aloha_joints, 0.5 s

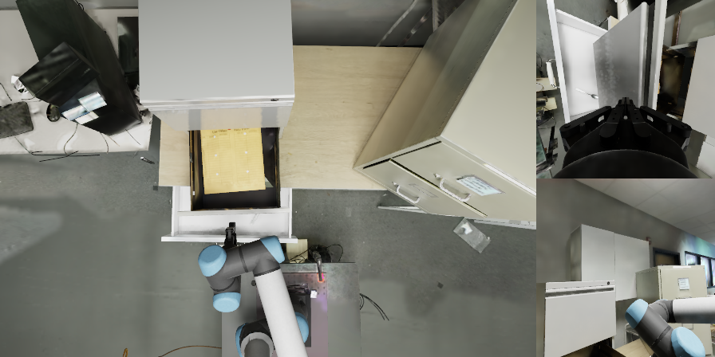R joints -163 -96 103 43 100 -258, 377 211 313, 65 2 -76, 76 2 65, 1. Camera 473 91 1502, 6 0 -100, -1 -100 0
[-2.842, -1.677, 1.804, 0.750, 1.745, -4.504, 0.02]

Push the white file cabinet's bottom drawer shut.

[-2.863, -1.622, 1.793, 0.683, 1.735, -4.523, 0.00]
